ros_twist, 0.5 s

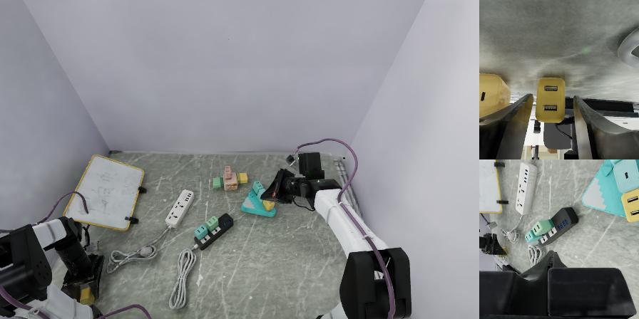R 384 -149 194, 47 64 -61, 7 -72 -69, 0. L 114 402 23, -35 -10 -93, 27 -96 0, 48. Camera -61 -64 864, 67 0 -74, 1 -100 1

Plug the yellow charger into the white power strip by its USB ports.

right_twist: {linear: {x: 0.000, y: 0.000, z: 0.000}, angular: {x: 0.00, y: 0.00, z: 0.00}}
right_gripper: {position: 0.000}
left_twist: {linear: {x: -0.002, y: -0.001, z: 0.013}, angular: {x: -0.01, y: 0.02, z: 0.00}}
left_gripper: {position: 0.000}
